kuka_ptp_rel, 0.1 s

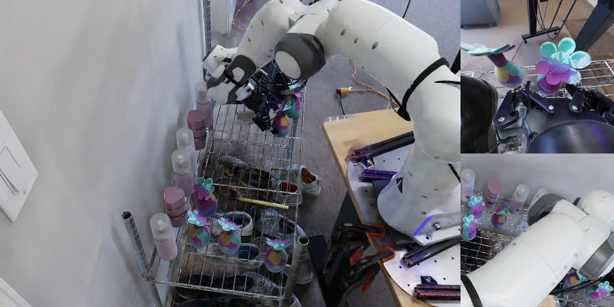R joints -49 80 -10 -65 -13 106 -26, 205 -492 -174, -65 26 -71, 35 94 2, 87. Camera 448 477 856, -5 -64 -77, -100 8 -1

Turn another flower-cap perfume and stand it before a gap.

PTP_REL {A1 -0.05, A2 0.02, A3 0.03, A4 0.05, A5 -0.05, A6 -0.02, A7 0.04}
GRIP(87.6)
